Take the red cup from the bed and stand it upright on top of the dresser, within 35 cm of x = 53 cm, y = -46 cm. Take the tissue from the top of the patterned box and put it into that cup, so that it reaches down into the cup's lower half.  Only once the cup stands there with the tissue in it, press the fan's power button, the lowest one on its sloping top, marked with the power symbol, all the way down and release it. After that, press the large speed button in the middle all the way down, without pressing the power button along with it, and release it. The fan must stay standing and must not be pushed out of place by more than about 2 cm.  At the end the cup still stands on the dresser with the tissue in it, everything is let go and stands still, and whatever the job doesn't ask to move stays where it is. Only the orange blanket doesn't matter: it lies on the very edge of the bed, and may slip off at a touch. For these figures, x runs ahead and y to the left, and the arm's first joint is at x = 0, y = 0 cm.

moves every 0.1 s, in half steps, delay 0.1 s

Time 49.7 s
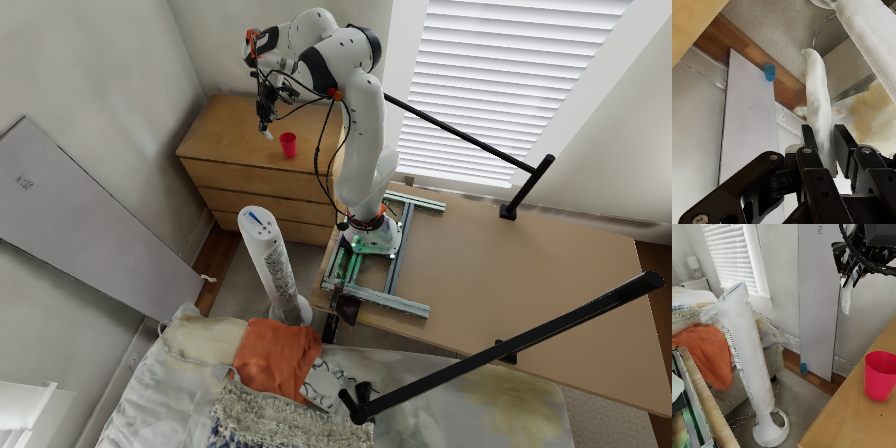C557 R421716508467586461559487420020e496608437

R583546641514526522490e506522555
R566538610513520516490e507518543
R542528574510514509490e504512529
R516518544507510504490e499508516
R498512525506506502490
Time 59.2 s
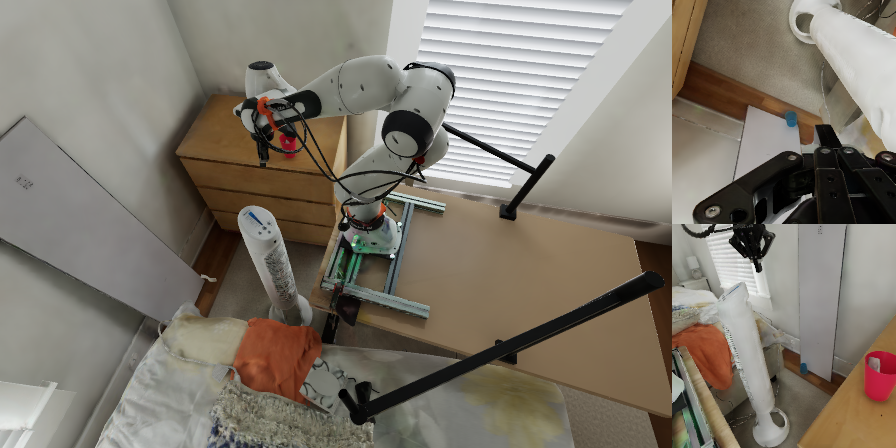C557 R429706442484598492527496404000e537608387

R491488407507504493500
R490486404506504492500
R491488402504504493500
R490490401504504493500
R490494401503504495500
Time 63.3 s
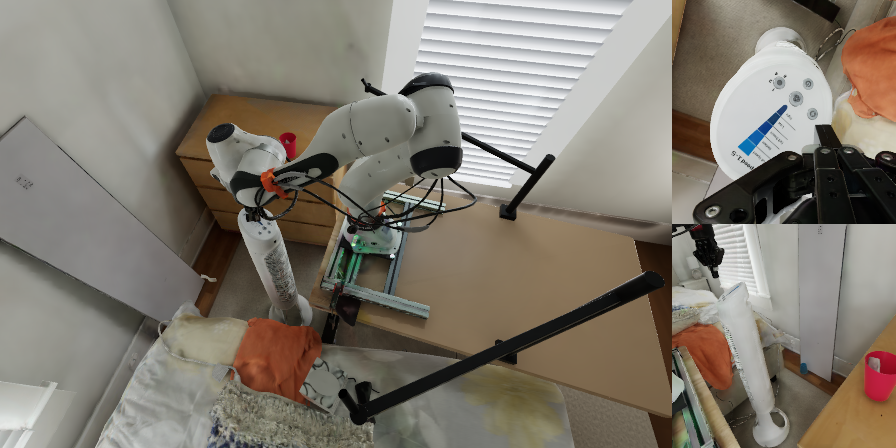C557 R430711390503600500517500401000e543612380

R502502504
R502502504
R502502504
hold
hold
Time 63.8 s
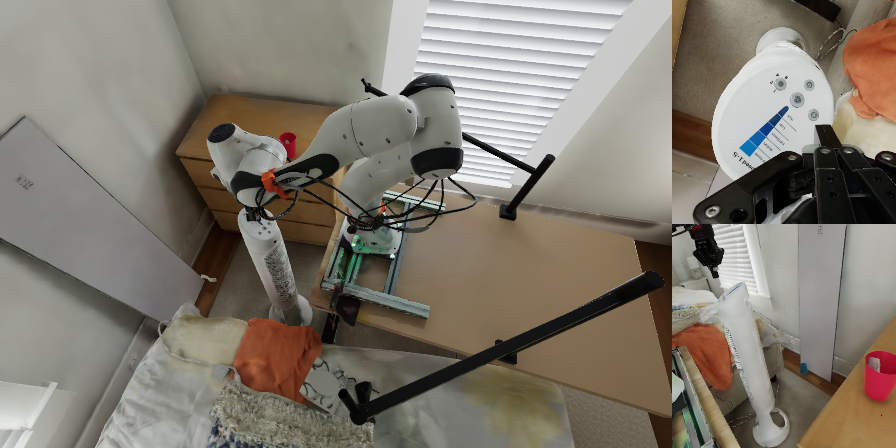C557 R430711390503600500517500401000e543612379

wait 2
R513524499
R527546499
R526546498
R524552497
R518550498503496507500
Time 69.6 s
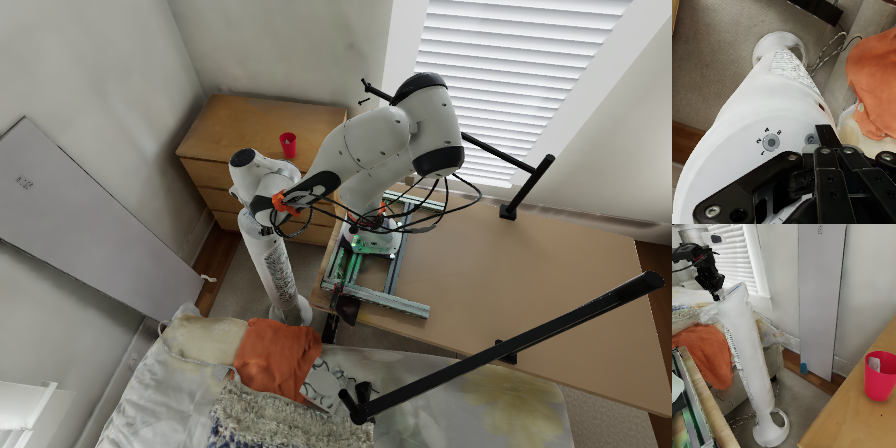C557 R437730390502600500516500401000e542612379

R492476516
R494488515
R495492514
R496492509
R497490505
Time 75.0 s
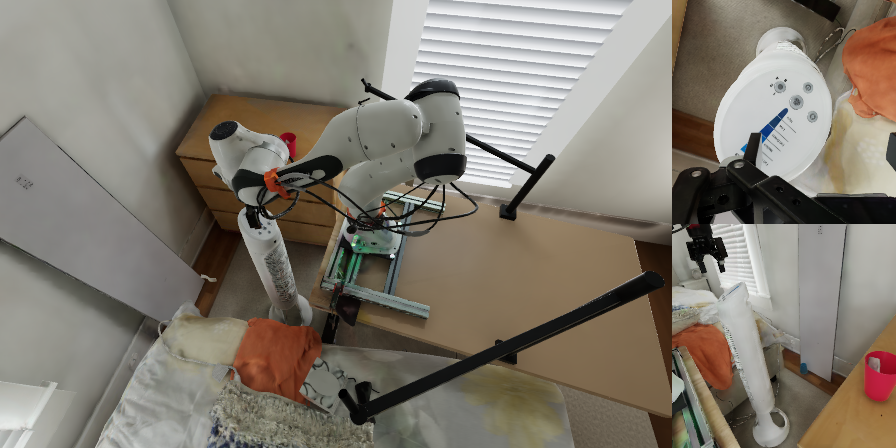C557 R432710390502600500516500401088e546614378

hold
hold
hold
hold
hold
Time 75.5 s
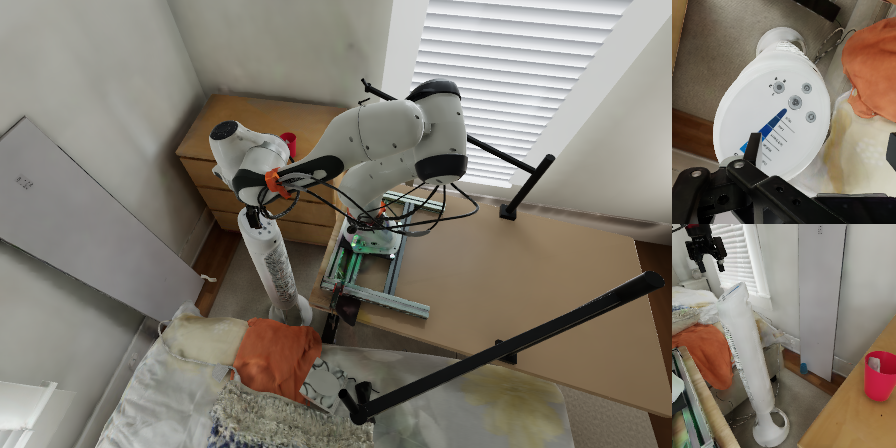C557 R432709390502600500516500401088e546614378

hold
hold
hold
hold
hold
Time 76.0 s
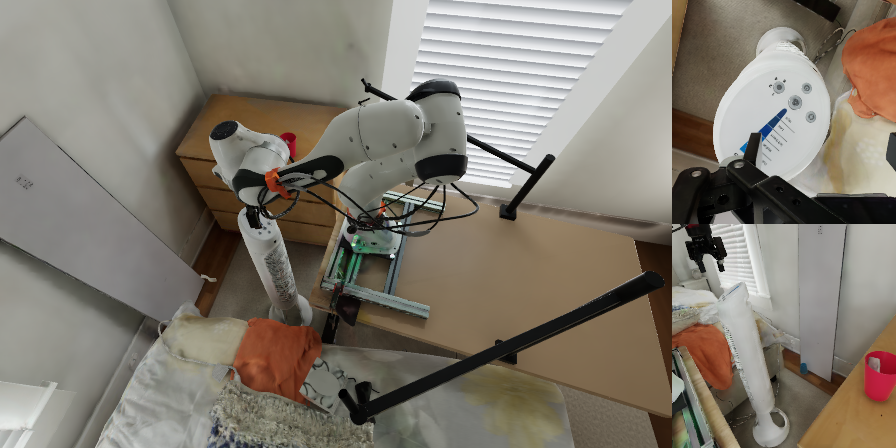C557 R432709390502600500516500401088e546614378

hold
hold
hold
hold
hold
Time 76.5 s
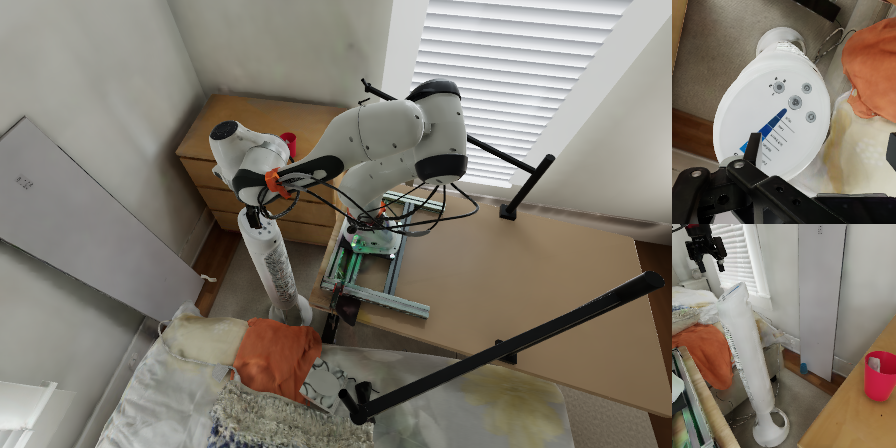C557 R432709390502600500516500401088e546614378

done
